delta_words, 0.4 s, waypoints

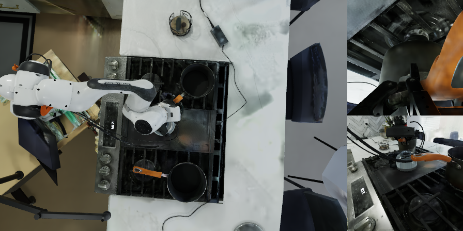R 22 1306 134, 42 82 40, -69 0 72, 26. Camera 1469, 0 100 4, 100 0 0

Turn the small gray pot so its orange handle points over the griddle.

R left 1 away 2 tipaway 0 close 26
